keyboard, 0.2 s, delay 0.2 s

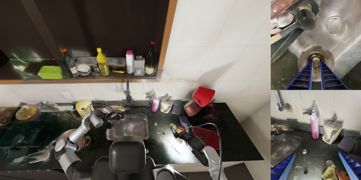R 344 903 420, -40 26 88, 91 2 41, 103. L -236 1044 483, 25 93 28, 74 0 -67, 19. Camera 1107, 0 75 67, 100 0 0

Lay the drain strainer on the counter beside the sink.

L> a31 f15 s6 q2 x11
